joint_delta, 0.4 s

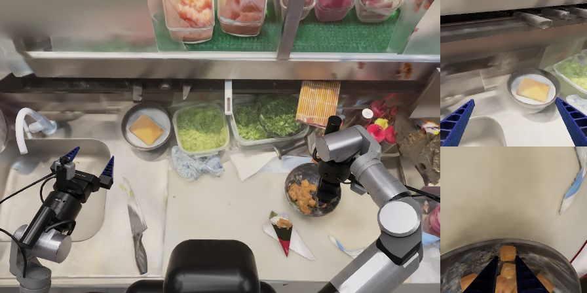R joints 84 -145 -81 -79 -113 84 39, 349 -356 63, -29 -9 -95, -92 30 25, 23. L joints 8 41 29 -136 59 48 93, 442 317 217, 94 -26 -22, -27 -96 -2, 103. Camera 35 -32 1211, 40 -1 -92, 0 -100 1

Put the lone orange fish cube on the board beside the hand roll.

R501500500501500500499486
